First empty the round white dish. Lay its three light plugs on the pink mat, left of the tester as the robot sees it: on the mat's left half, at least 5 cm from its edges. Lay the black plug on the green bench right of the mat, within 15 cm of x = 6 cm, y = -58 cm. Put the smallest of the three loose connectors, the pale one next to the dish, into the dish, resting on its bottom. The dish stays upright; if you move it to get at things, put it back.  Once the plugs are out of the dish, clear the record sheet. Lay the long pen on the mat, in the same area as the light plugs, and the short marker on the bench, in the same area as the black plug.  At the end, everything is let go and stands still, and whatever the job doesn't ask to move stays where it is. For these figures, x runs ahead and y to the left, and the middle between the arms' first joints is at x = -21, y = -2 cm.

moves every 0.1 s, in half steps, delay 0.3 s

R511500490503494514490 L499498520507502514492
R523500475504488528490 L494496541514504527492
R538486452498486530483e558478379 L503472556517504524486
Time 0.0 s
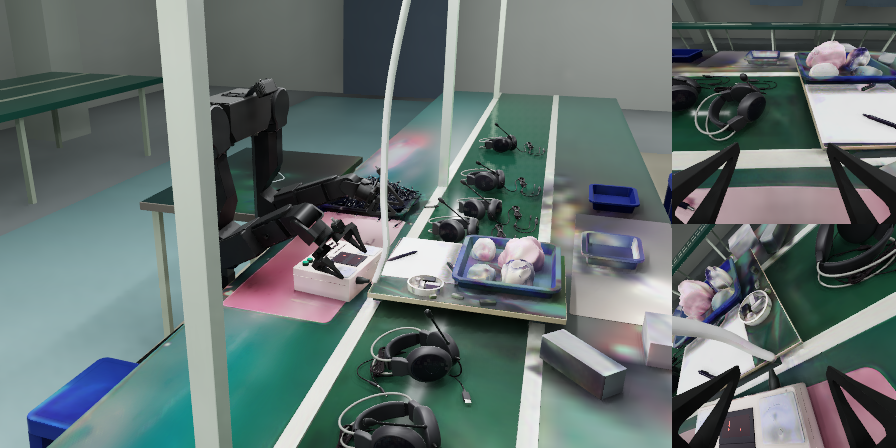C520 R513674644573563475440542432099e422684687 L551671752588537469467500406099e447683803

R540484451499486532489e557470371 L506466564520502525491
R537496457500482534483 L504470558518504525486
R541498462503482533489 L504472558517506528491
R527500439488476543483e522334239 L506474562517506528486
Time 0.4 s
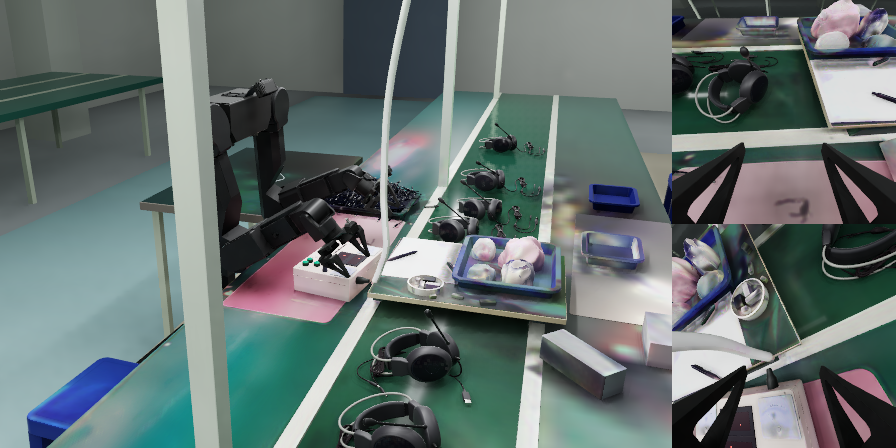C520 R517674640559579486439532428077e428677667 L549674759574561472463502407082e453681808

R531494438491480539489e548344335 L507474561518506527491
R545494466503480533483 L504480563519506529486e594390653
R541500468506482534489 L506482562517506530491e612330696
R541498455506486534483e569378451 L502490580534512530487
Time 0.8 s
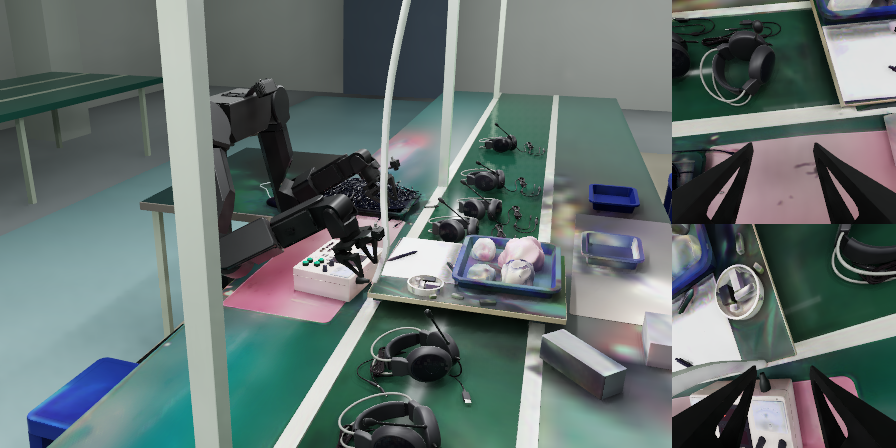C520 R524673635540592500444524420055e435655629 L547671769555580476457502410063e466671822

R547490449503486533489 L501490568526510531492
R557486469501492525487 L497496539514508527490e549386559
R563490496502498518494 L502496540515504518494e533410539
R564494530505494515500 L502494533511502513500
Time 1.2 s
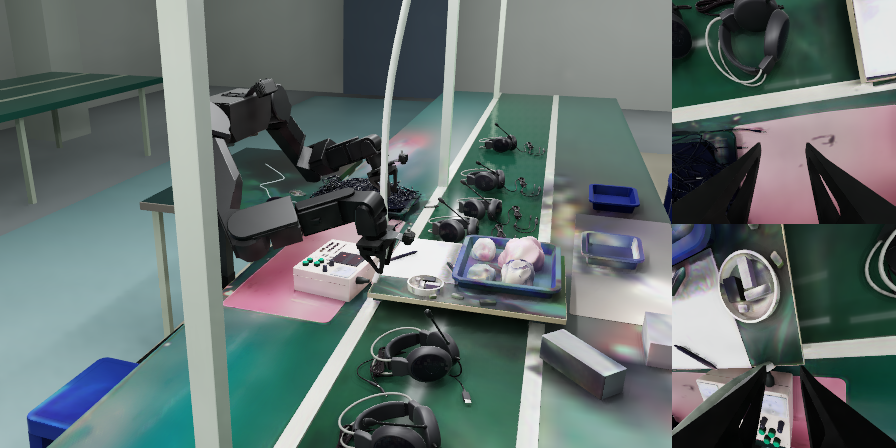C520 R534671634518598513455520413032e449634619 L547667780533592480452499412046e482647847

R565492551503494508500 L503498520507500506500
R557488541 L502500510e514458514
R547490536e552462532 L500498506e516450515
R538492529e543456525 L504494516506502500500
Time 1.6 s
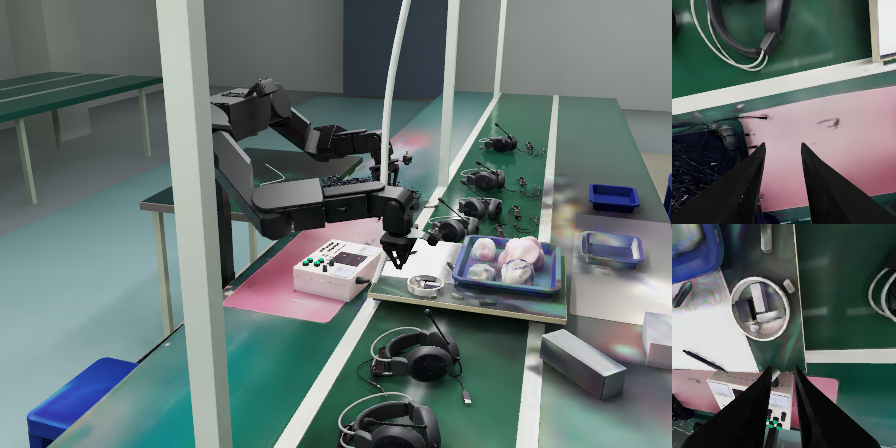C520 R545669636507598516456518412025e463621622 L547667785524596486450500413040e488633853

R528500511 L499496504
R521514510 Le511466507
R511526513 Le514456510
R507524512e514486510 L502496512
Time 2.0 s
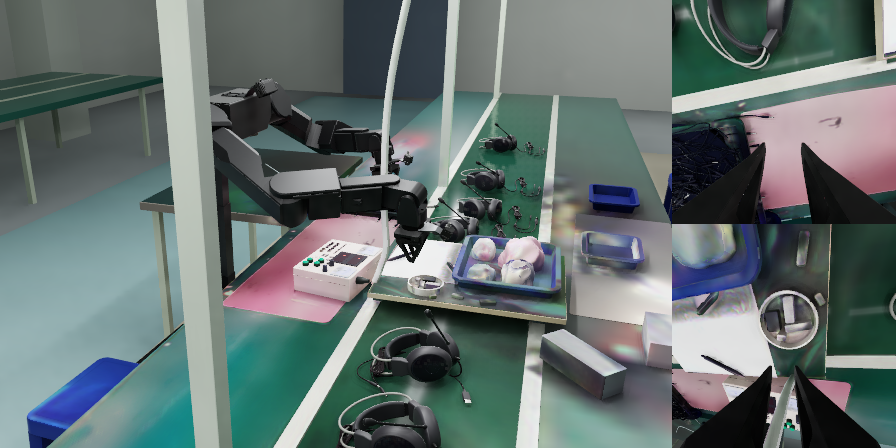C520 R552668641508598516456518412025e471616627 L547667786523596486450500414040e490627855

R502526510e511482507 L501496504
R500520494492500503500
R507502491 Le515458505
R507506495 Le517452506
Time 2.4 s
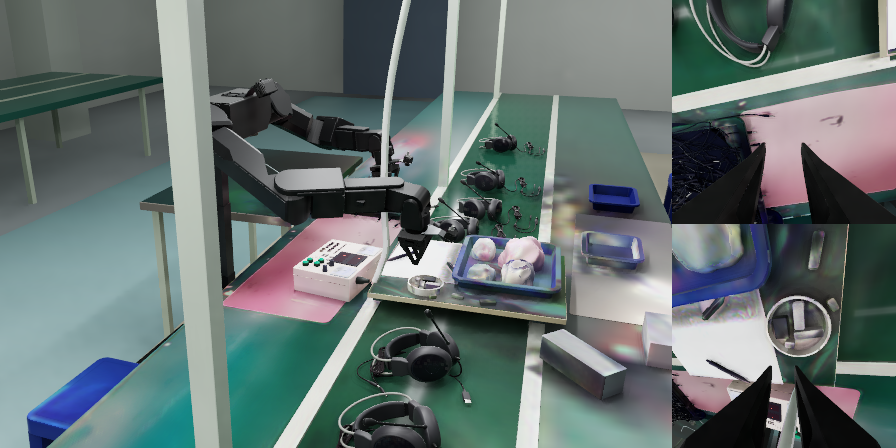C520 R552674644506598517456518412025e473615628 L547668786523597488450501413040e491622856

R506508498 L502496512506500498500
R503508501e508484504
R504504505e508484504 L498504494
R504496494 L499504496
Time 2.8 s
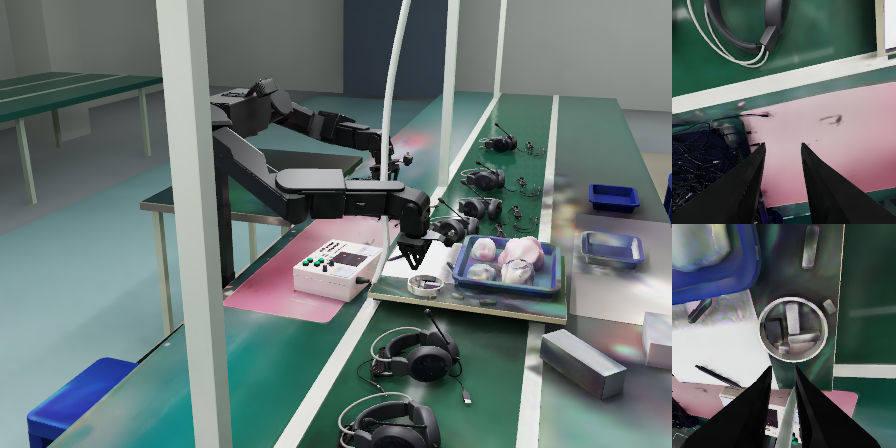C520 R553675642507599516455517412025e474614629 L547667787523597488449501414040e492619857

R508488493 L499500496
R507490495
R506492498
R504496499
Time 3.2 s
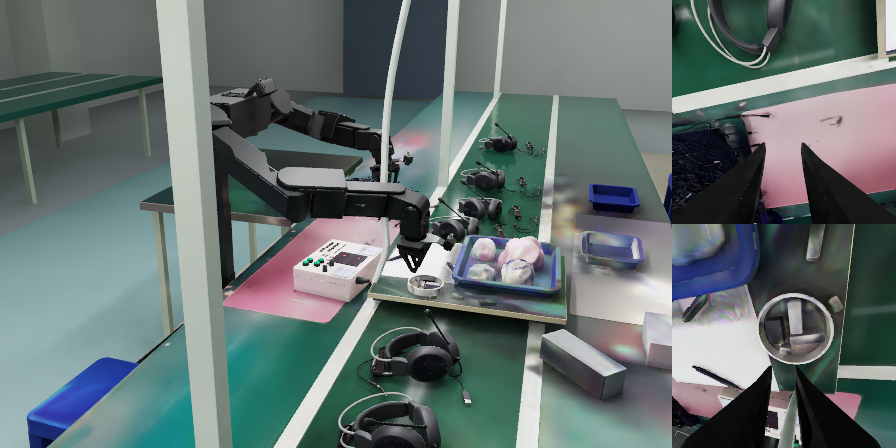C520 R552677643506599516456517412025e474613629 L547667786523596487450500414040e492618857

hold
hold
hold
hold
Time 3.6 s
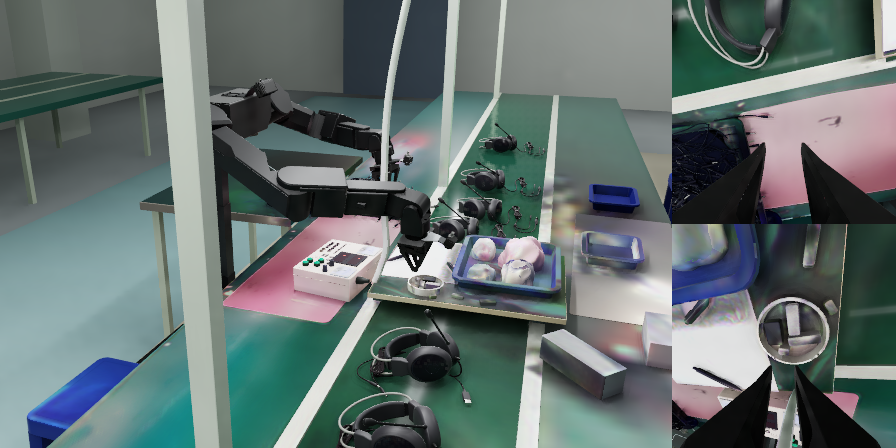C520 R553676643507599515455517412025e474613629 L547667786523596487450500414040e493618857

hold
R504500505502502499500
R507500506
R505506509
R503512508
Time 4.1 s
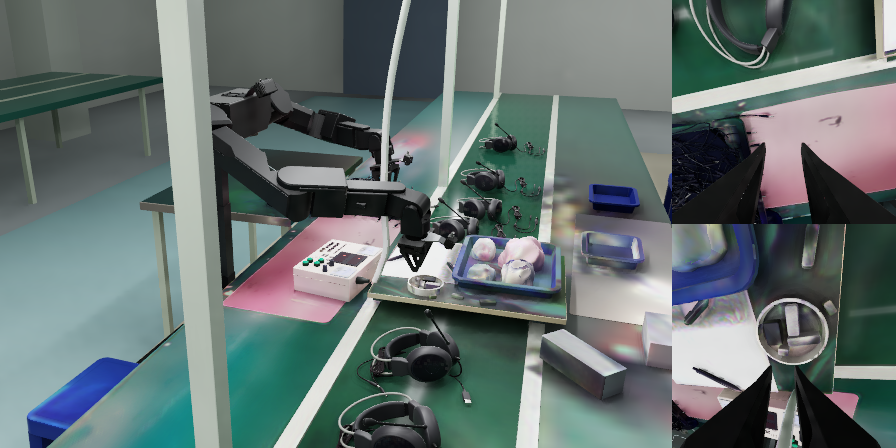C520 R553676643507599515455517412025e474613629 L547667786523596487450500414040e493618857

R500516506e508492505
R498522505e508492505
R493522494495500504500
R497516497
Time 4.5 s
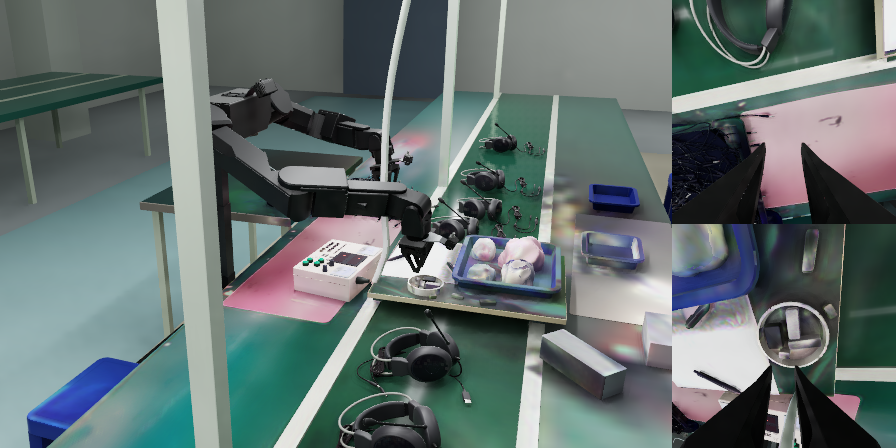C520 R554677644509598518454520414025e475613630 L547667786523596487450500414040e493618857

R497512503
R496512508
R496510506
R496510506
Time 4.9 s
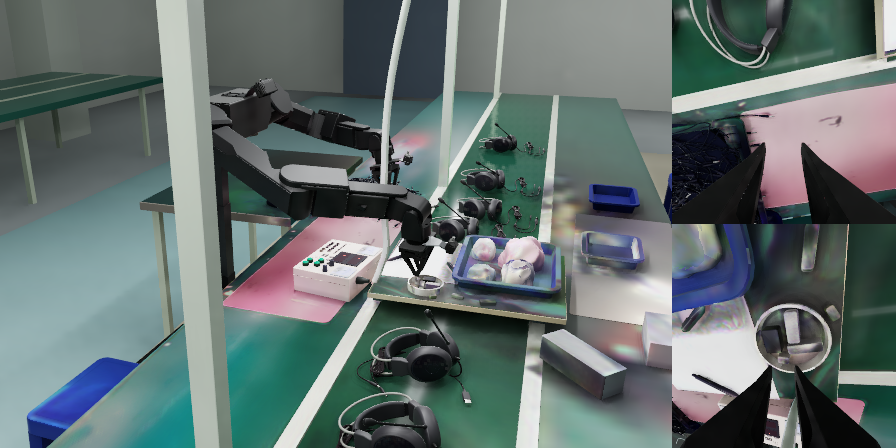C520 R554679643509598516453518413025e476612630 L547667786523596487450500414040e493618857

R496510506
R496510506
R496510506
R497506503
R498504501
hold
R496510501
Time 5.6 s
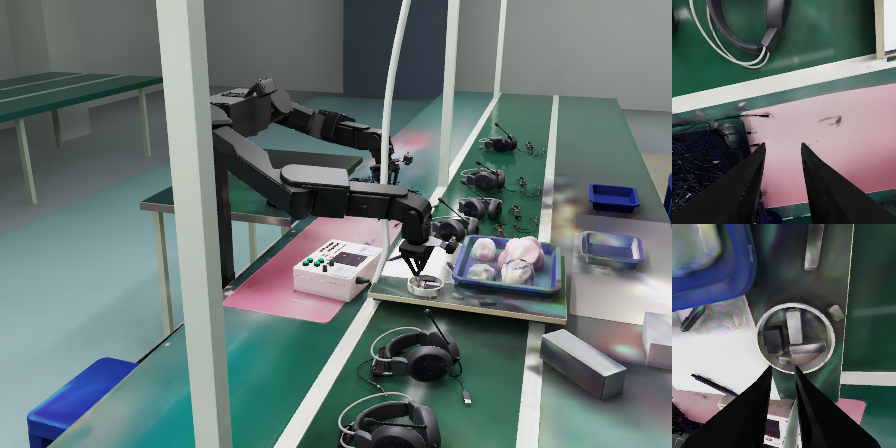C520 R554679643508598516454518413025e476612631 L547667786523596487450500414040e493618857

R492518503500504500500
R492518503
R491522505
R495516504
R497518503
R498518505e504500505
R498518505e507498506
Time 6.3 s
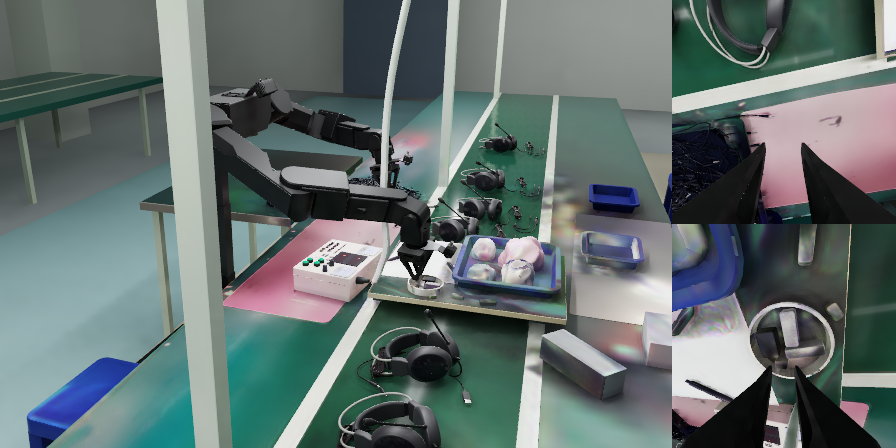C520 R553682643508599515452517414025e476613631 L547667786523596487450500414040e493618857

R499514496
R499510496
R499504498
R498504501
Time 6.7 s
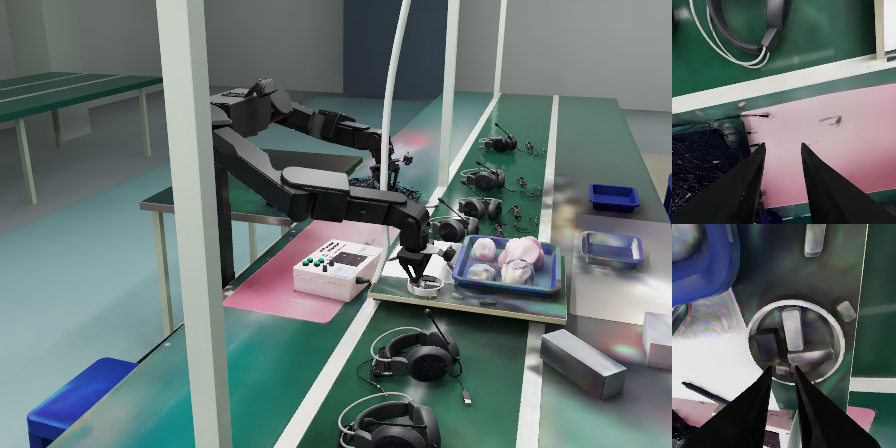C520 R553685644508598516452518414025e476613631 L547667786523596487450500414040e493618857

R498504501
R498504501
R498504501
R498504501
R498504501
R498504501
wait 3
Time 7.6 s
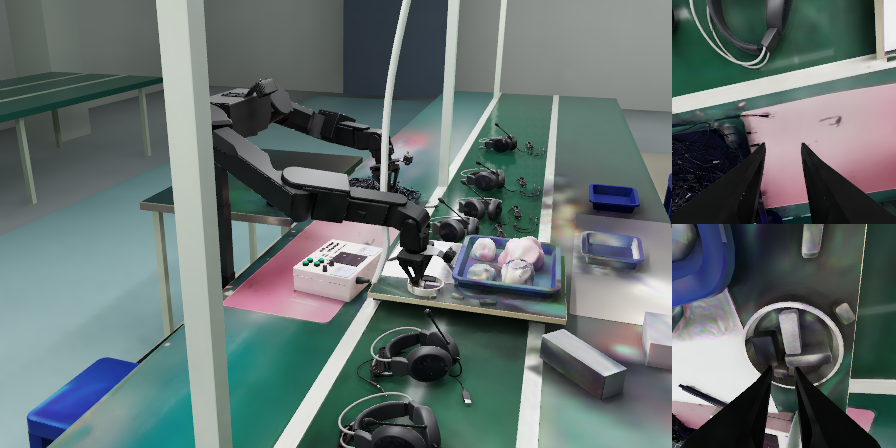C520 R553685644508598516452518414025e476614632 L547667786523596487450500414040e493618857

R500500500500500500474
R500500500500500500474
R500500500500500500485
R500500500500500500485
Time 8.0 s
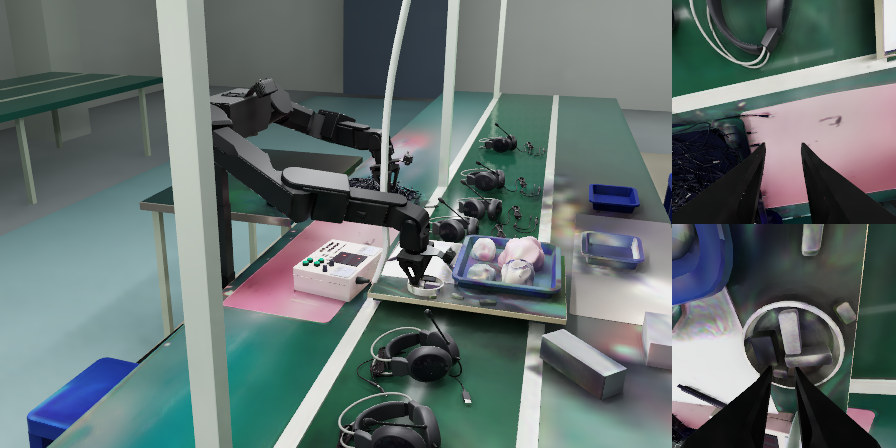C520 R553686644508598516452518414016e476614632 L547667786523596487450500414040e493618857

R500500500500500500485
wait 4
R499494498
R499488498
R501480497
R501472497
R502464495
R504454494
R507440489
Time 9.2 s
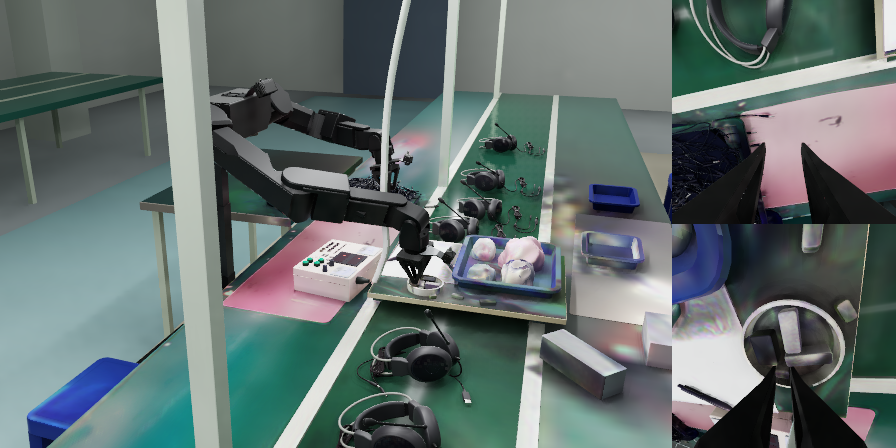C520 R553685645507598516452518414016e476613632 L547667786523596487450500414040e493618857

R505432483
R482436457497494497490
R462442437494488496490e453452442
R460458432494492496490e452456445
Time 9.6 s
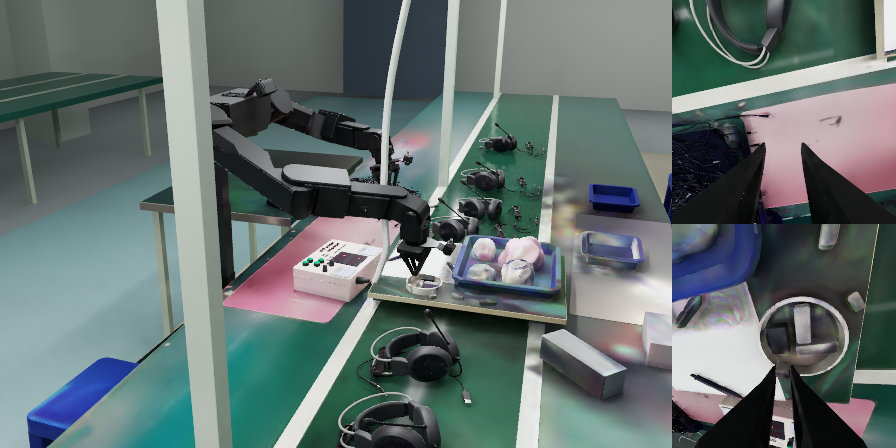C520 R553679647507598517453518414016e475610629 L547667786523596487450500414040e493618857

R452470439492490496490
R444480457494482496490
R436486458494480496490
R427490458494484496490
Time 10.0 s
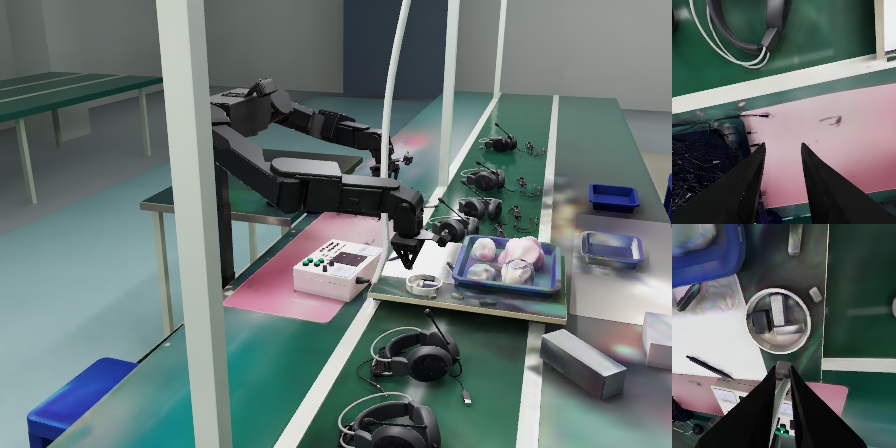C520 R546673639506599516460517410016e468605622 L547667786523596487450500414040e493618857

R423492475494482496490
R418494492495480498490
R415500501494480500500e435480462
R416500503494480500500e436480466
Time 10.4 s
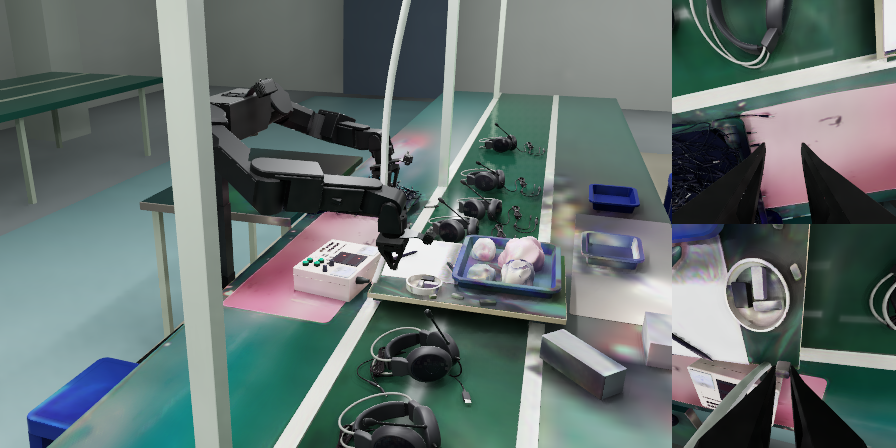C520 R534670634507599515473516405000e458602613 L547667786523596487450500414040e493618857

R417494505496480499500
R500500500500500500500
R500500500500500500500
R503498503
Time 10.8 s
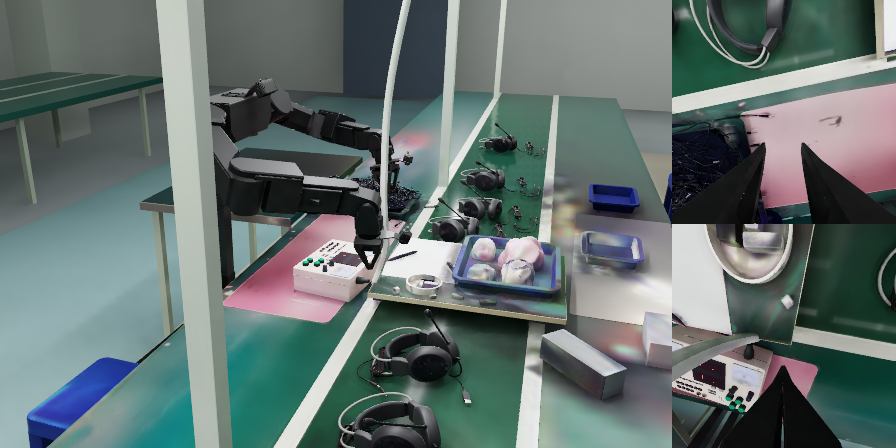C520 R519672636504599513486514402000e449601608 L547667786523596487450500414040e493618857

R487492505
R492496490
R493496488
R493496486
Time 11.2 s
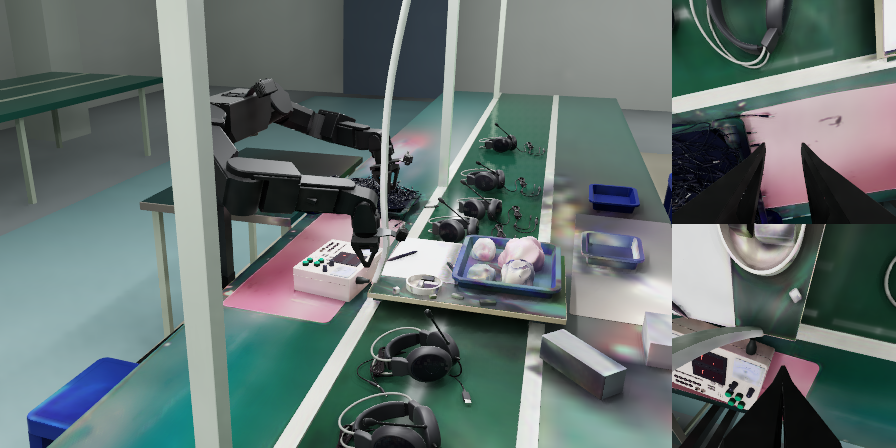C520 R520672638505599514487514402000e448601608 L547667786523596487450500414040e493618857

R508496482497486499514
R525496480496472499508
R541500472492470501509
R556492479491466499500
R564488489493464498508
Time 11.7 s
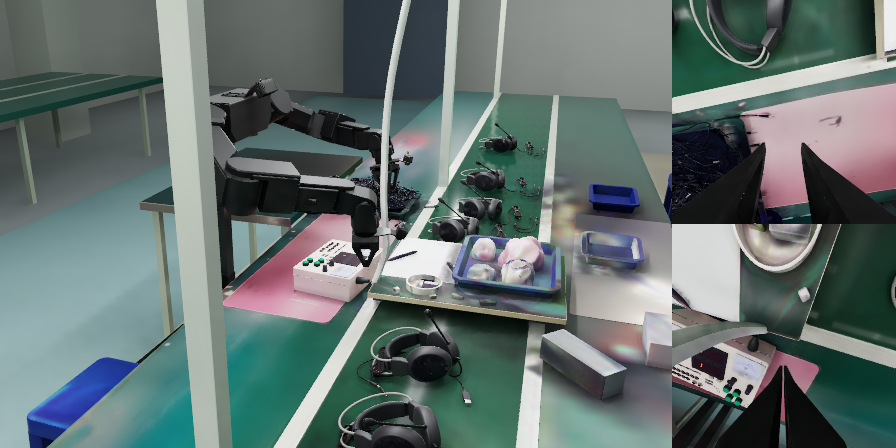C520 R520673637502599515498515401008e449601608 L547667786523596487450500414040e493618857

R561490486493466498507
R558492479491466499510e561474538
R556492479494466500507e564474542
R551500483494476500507
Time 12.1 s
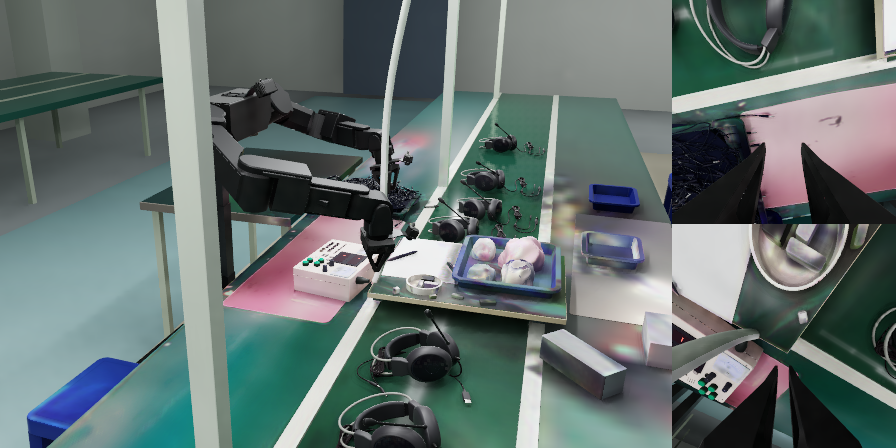C520 R528674635498599512527512404015e456599612 L547667786523596487450500414040e493618857

R540512487495488498500
R524518491496490499500
R517512494498494501500
R511516500
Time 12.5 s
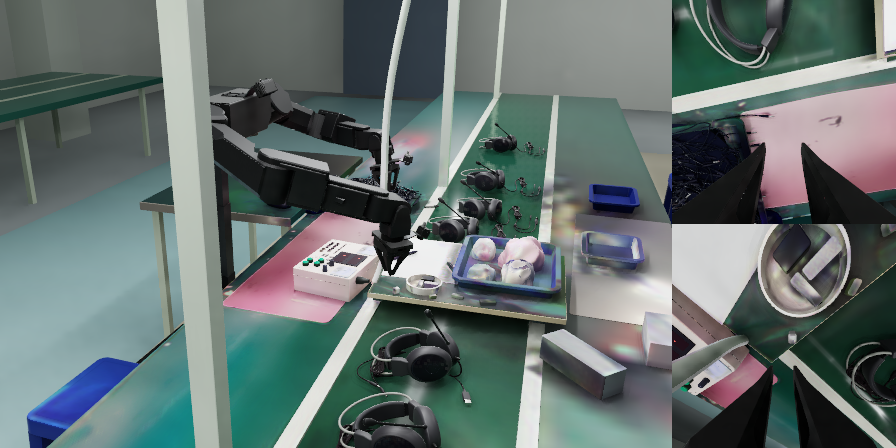C520 R535675632496600509546510412024e465598618 L547667786523596487450500414040e493618857

R506520504e518496515
R505522507e518494515
R507514506
R515504507
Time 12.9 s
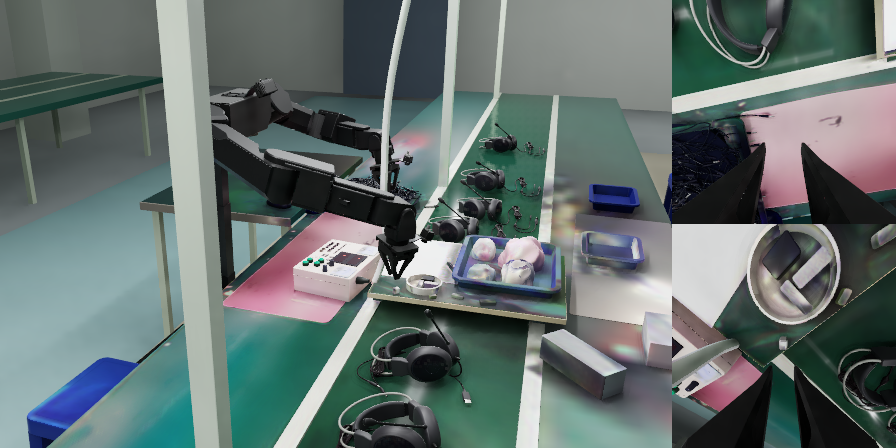C520 R537678631496599509547510412024e468598620 L547667786523596487450500414040e493618857

R511504507
R511500507
R509500507
R509500507
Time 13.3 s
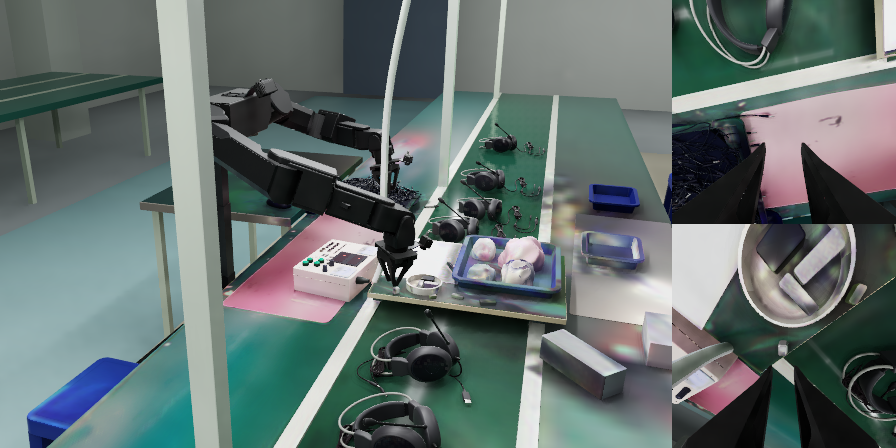C520 R536680630495600509547510412024e469599622 L547667786523596487450500414040e493618857

R507500508
R507500508
R507500506
R504498501
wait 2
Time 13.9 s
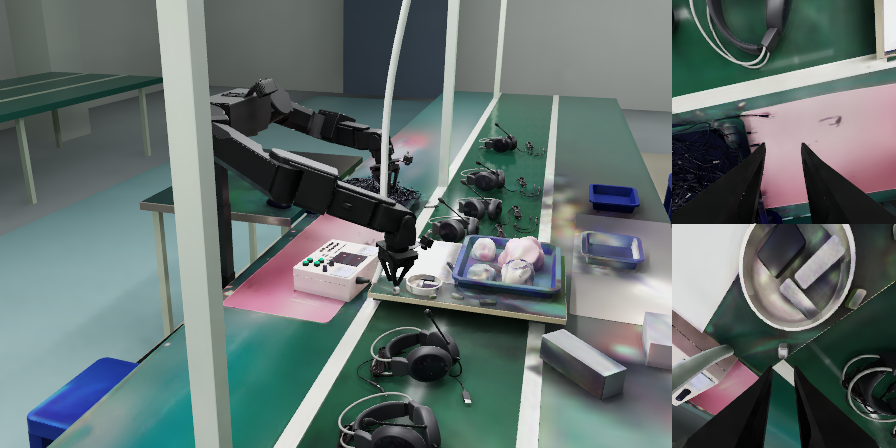C520 R537681632495600508548510413024e470599622 L547667786523596487450500414040e493618857

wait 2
R506508504
R509516507
R506516511
R498522507
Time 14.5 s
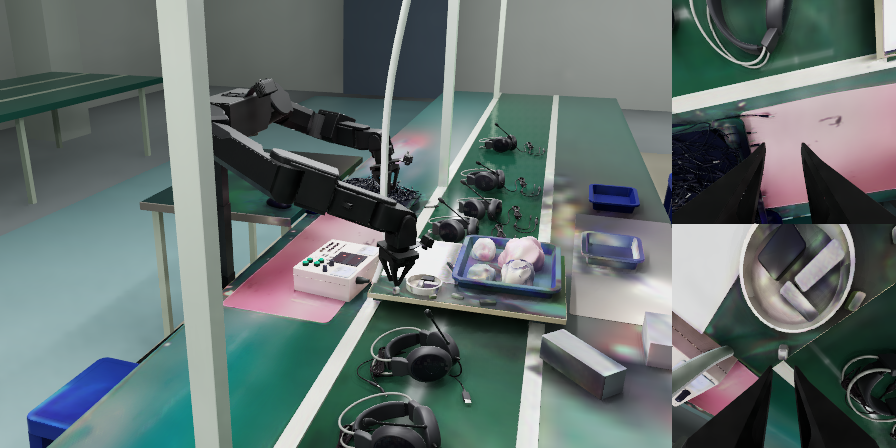C520 R538681631496600508548509413024e471599623 L547667786523596487450500414040e493618857

R494524500
R496524499
R498520505
R498518505
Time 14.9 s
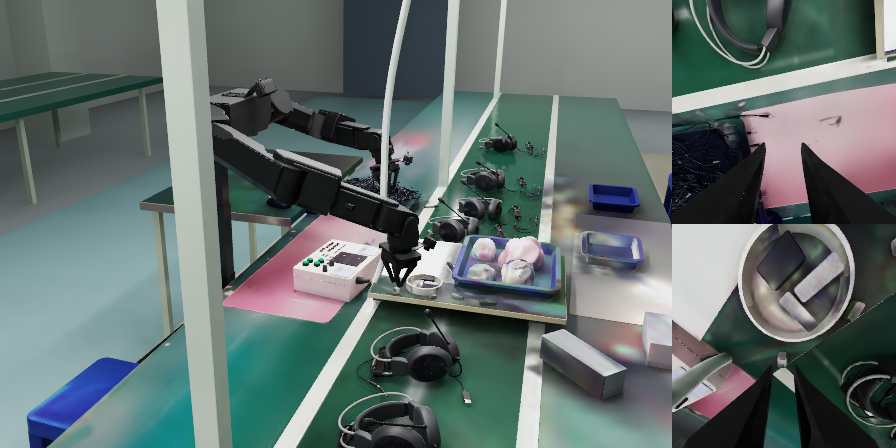C520 R539683632496600508548509413024e472600624 L547667786523596487450500414040e493618857

R498518505
R494516502
R495512504
R497508503
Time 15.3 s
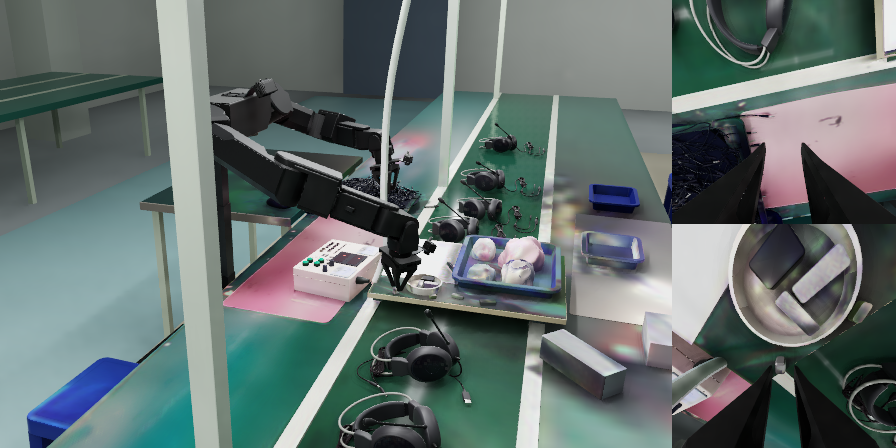C520 R539685632496600508548509413024e473601625 L547667786523596487450500414040e493618857

R497508503
R498508505
R498506505
R499504503
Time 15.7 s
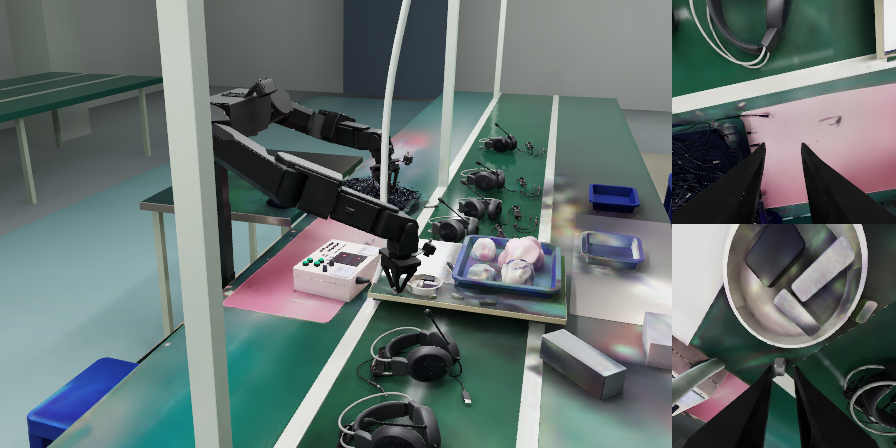C520 R539686632496600508548509413024e473602625 L547667786523596487450500414040e493618857

hold
hold
R498500501500500500475
R500500500500500500475
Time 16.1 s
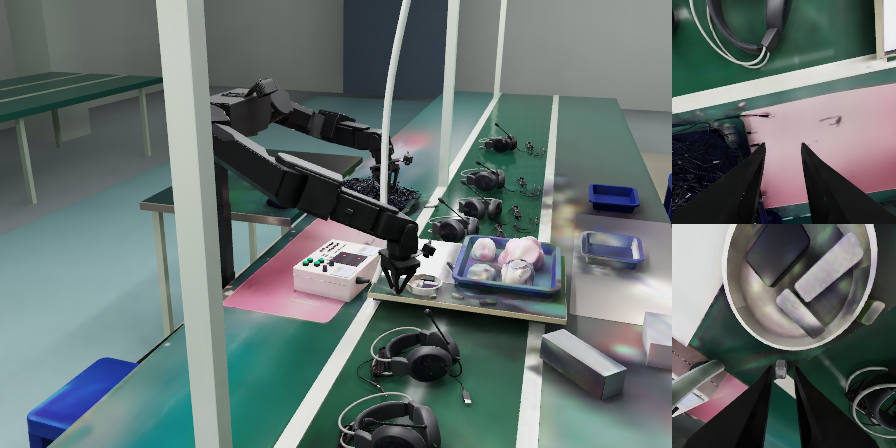C520 R539687632495600508548509413024e473602625 L547667786523596487450500414040e493618857

R500500500500500500489
R500500500500500500490
R498500501500500500490
R500500500500500500490
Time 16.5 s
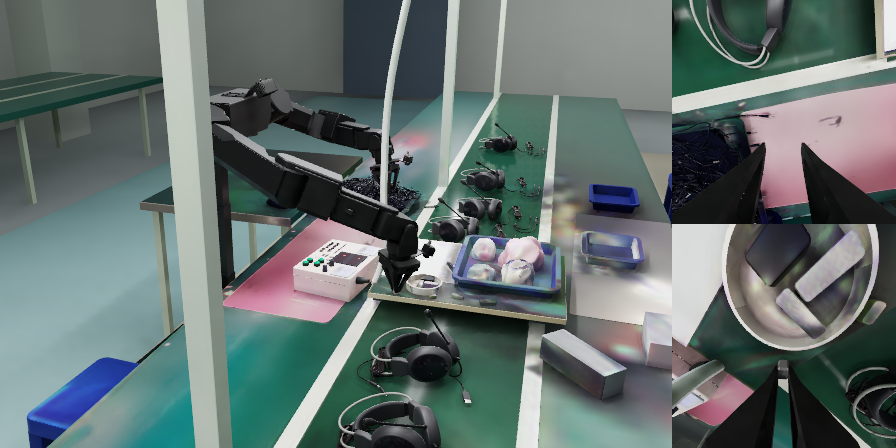C520 R539687632495600508548509413011e472601624 L547667786523596487450500414040e493618857

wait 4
R493460498
R487422494
R467416484502496495490
R453426458499496492490
R436454458
R431470474501494497490
R429472487501492496490
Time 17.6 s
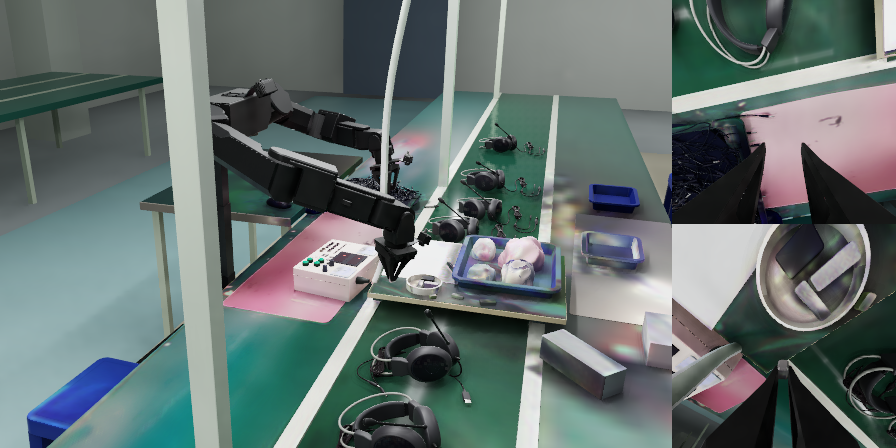C520 R533677631495600507551509414011e466597619 L547667786523596487450500414040e493618857

R427474486499494496490
R424480489499492496490
R423484498499492496490
R425484504501494497490
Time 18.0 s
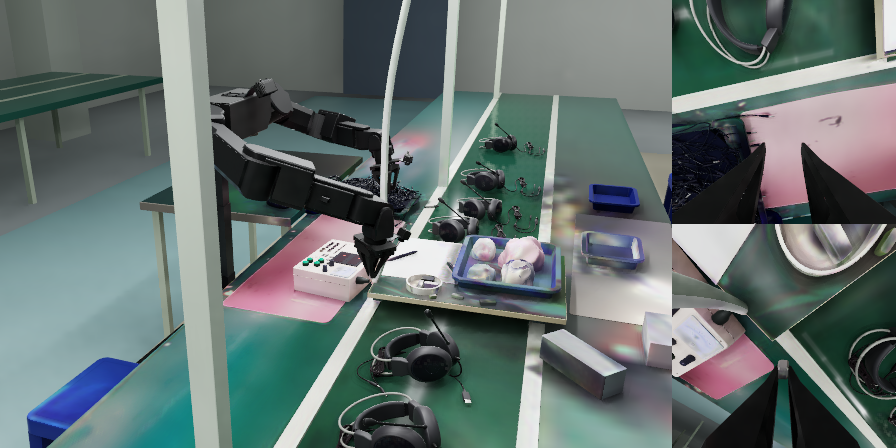C520 R519674628495600507554509416011e453593610 L547667786523596487450500414040e493618857

R434486524501492497490
R447488543499490496490
R455490557501488496490
R470492564501488496490
